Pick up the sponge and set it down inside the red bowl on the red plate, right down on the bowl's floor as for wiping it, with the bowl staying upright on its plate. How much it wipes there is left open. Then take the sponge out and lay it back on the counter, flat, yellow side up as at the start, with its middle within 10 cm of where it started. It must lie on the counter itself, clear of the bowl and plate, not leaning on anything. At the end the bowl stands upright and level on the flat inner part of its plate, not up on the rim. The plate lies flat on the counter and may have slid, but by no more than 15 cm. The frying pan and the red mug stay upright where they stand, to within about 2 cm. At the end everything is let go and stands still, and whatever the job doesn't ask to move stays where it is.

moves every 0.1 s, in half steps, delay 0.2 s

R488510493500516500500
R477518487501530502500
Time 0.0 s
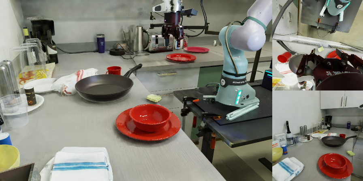C522 R543550505505600497544495410084e657462521

R459536474503544501500
R447548463503550501500
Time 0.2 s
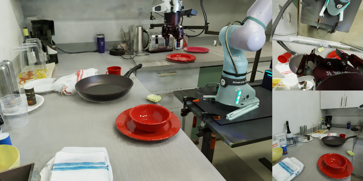C522 R542550505505600497541495409084e656462521

R436566458503554501500
R428580457503556501500
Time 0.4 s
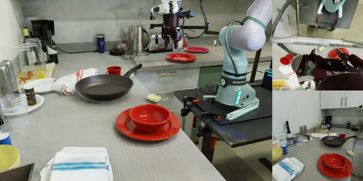C522 R540552503504600497532496405084e654461520

R426590458502556499500
R428596461502556499500
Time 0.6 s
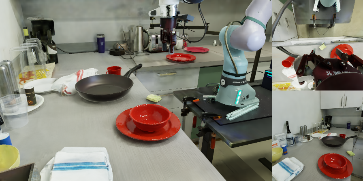C522 R536557500502600497519497402084e648459518

R433602465502558499500
R436604468502558499500
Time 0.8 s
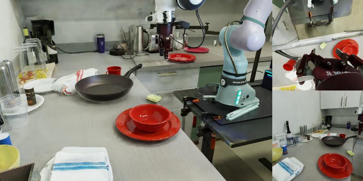C522 R531563497502600497506497400084e641457516

R446604473502558499500
R454604478502556499500
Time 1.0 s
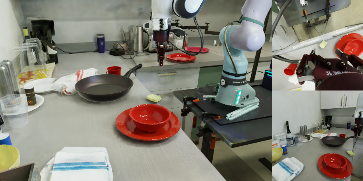C522 R527571494501600498493498400084e633455513

R466592484502556499500
R473582489502556499500
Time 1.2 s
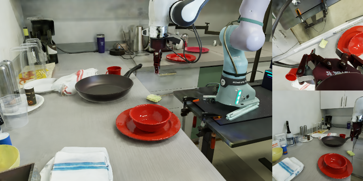C522 R524579493501600498479499402084e625455511

R478562493503556501500
R483546497501556502500
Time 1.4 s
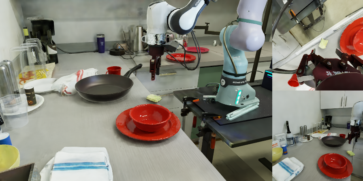C522 R522586492501600499467500406084e618455510

R486526497501540502500
R490512499501526502500
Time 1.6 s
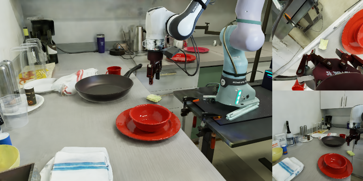C522 R521591491501600499454500411084e613455509

R491502501501514502500
R491498501501508502500
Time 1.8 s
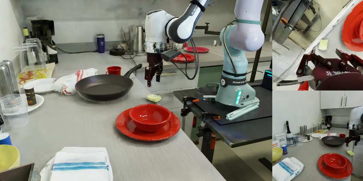C522 R520593491501600499446500416084e611456508

R491496501
R491496501
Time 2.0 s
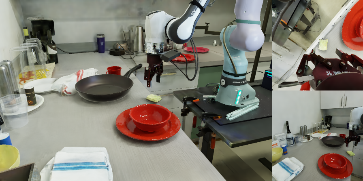C522 R520594491501600499443500418084e611456508

R494498502
R496500501
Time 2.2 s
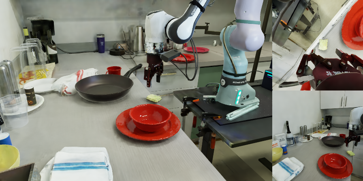C522 R520594491501600500443500418084e611456508

hold
hold
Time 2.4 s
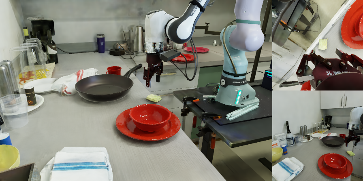C522 R520593491500600500442500419084e611456508

hold
R506524501
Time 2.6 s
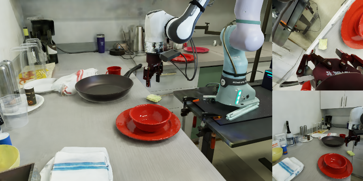C522 R519593491500600500441500419084e611456508

R513544501500502500500
R514570500
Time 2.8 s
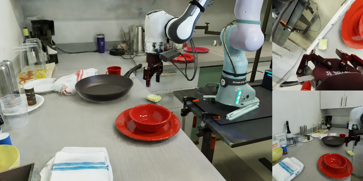C522 R519593491500600500442500419084e610456508

R516588502502504499500
R513586501
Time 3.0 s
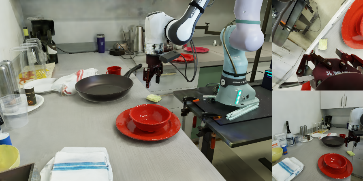C522 R519596491500600500441500419084e608456508

R510580501502504499500
R507560500
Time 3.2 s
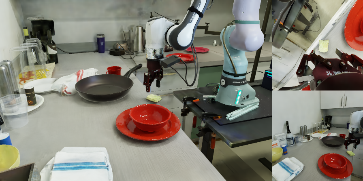C522 R520602491500600500441500420084e604457507

R506544501
R505524504
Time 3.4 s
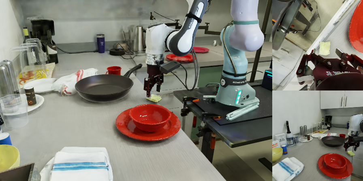C522 R521608490500600500440500420084e599459506

R502510503
R501500504
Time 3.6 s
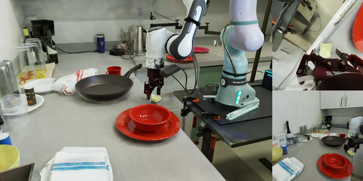C522 R521611490501600500439501420084e595460506

R501496504
R501496504
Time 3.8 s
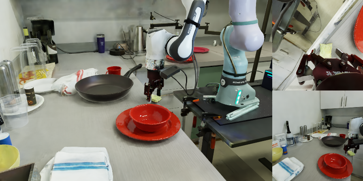C522 R521612490501600500439501420084e594461506

R502496506
R502498506
R502498503
R502498503
R502498503
R502498503
R503498501
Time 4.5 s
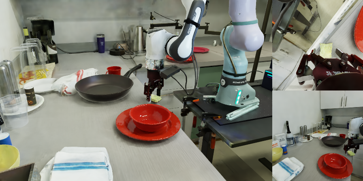C522 R521612491501600500439501421084e594461506

R502496499
R503496498
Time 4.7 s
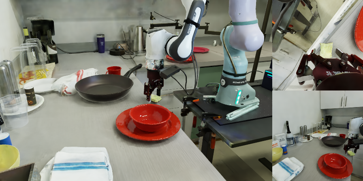C522 R521612491500600501439501421084e594461506

R503498498
R503498498
R503498498
R504500499
R504500499
hold
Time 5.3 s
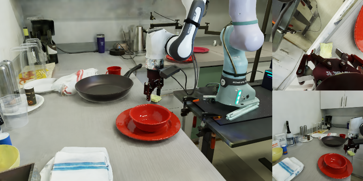C522 R521612491500600501439501421084e595460506

hold
hold
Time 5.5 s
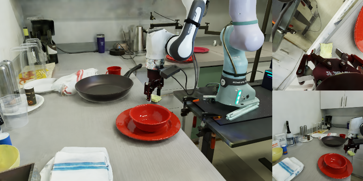C522 R521612491500600501439501420084e595460506

hold
hold
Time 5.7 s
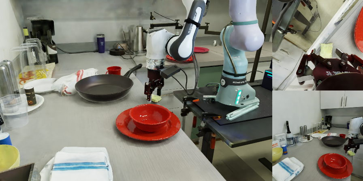C522 R521612491500600501439501420084e595460506

R500500500498500501460
R500500500498500501460
R500498500498500501460
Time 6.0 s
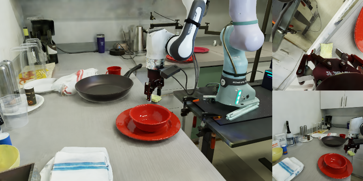C522 R521612491500600501439501420083e595460506

R500498500499500498460
R499498498499500498460
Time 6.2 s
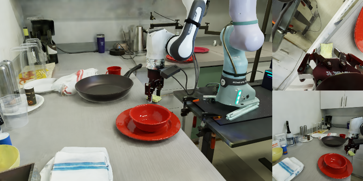C522 R521612491500600501439500420068e595460506

R500498500499500498460
R500498500499500498460
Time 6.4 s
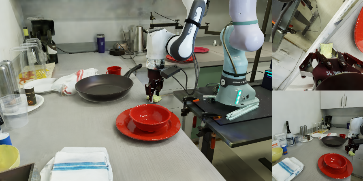C522 R521612491500600501439500420051e595460506

R500498500499500498460
R500480500499500498460
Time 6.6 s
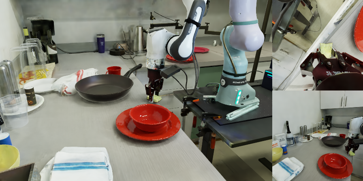C522 R521612491500600500439500421047e595460506

R500460500499498498460
R501428494
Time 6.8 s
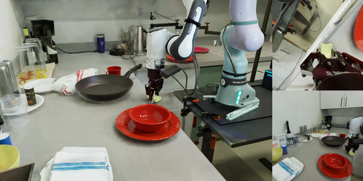C522 R521612491500600500439500421047e596460506

R501402490
R497388459
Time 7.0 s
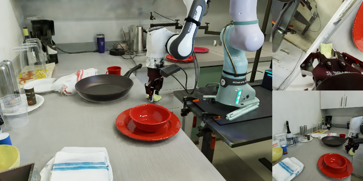C522 R521610491500600500439500421047e597459506

R493386428
R491412393
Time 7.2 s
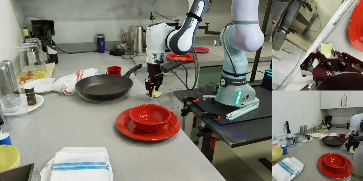C522 R521603491500600500439500421047e603458507

R490440372
R486472360
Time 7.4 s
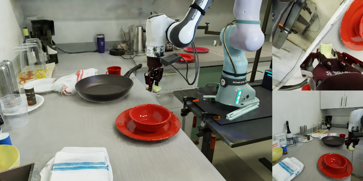C522 R520595486499600499440499420047e609456507

R482494358502506496490
R477506357502506496490
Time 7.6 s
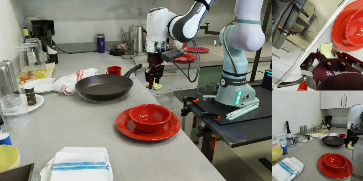C522 R519590476498600499441498419047e612456506

R471514356503506493490
R468518358503506493490
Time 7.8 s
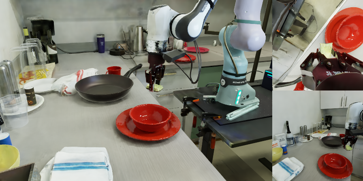C522 R519588466498600499441497419047e611456504

R466520359506504494490
R467524375507504496490
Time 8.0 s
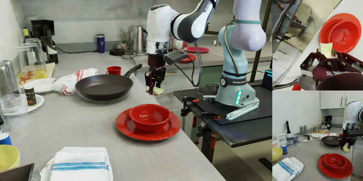C522 R518587455498600498441497420047e607457502

R470526390507504496490
R472532418507504496490
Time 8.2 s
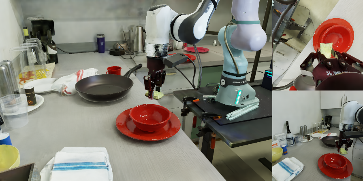C522 R517588445499600497441497420047e603458499

R476534442505504497490
R480530466505504497490
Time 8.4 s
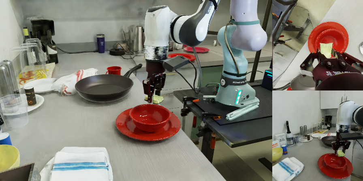C522 R516588437499600498441497420047e599460497

R483524482506504498490
R486516490506504498490
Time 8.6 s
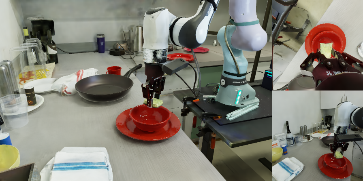C522 R515590433500600497440498420047e596461495

R487512492506504498490
R490510492506504498490
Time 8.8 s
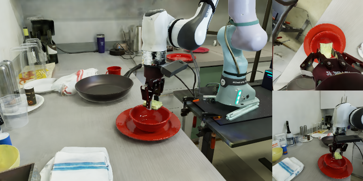C522 R515591432500600498440498420047e595462494

R491512494506504498490
R494512494
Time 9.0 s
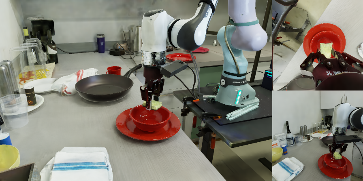C522 R514591432500600498440498420047e594462494

R497510495
R498506497
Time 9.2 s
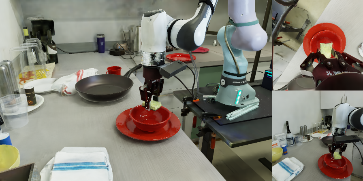C522 R514592432500600499439499421047e593463494

hold
hold
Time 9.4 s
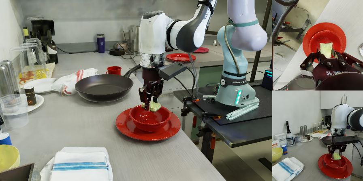C522 R513593432501600500439500421047e592463493

R501496502
R501496502
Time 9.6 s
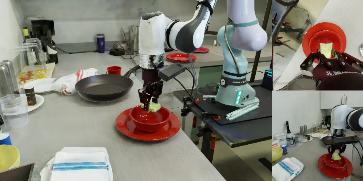C522 R513593431501600500439501421047e591464493

R502498503
R504498502
R504498502
R504498502
R502498503
R502498503
R502498503
R502498503
R502498503
R502498503
R502498503
R502500503
hold
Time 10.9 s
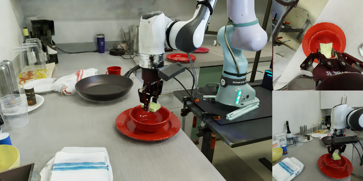C522 R513593431501600500439501421047e591464493

hold
hold
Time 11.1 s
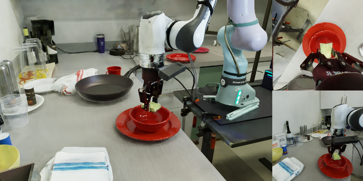C522 R513593431501600500439501421047e592463493

hold
hold
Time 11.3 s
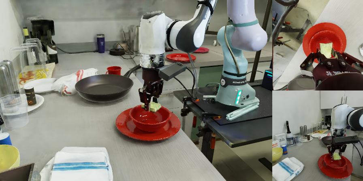C522 R513593432501600500439501421047e592463493

R491520494
R485540488
R482562488
R480576484
R479572483
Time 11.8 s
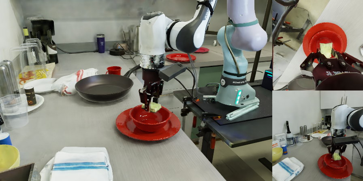C522 R514594432501600501439501421047e591464493

R481566482
R482556483
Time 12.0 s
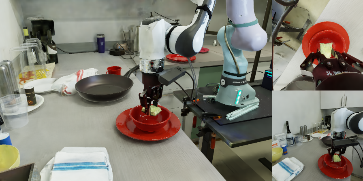C522 R514598432502600501439502420047e589465492

R482546483
R482536483
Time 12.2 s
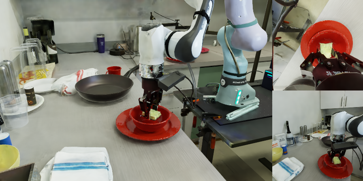C522 R514602432502600501440502420047e586467491

R484532484
R487530487
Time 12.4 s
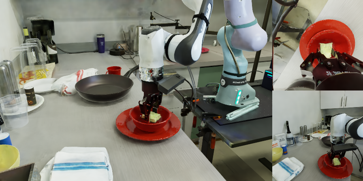C522 R514605432502600501440502420047e585468490

R488532489
R489532491
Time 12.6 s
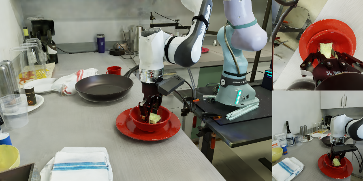C522 R514606432502600501440502420047e584468490

R492530491
R494528492
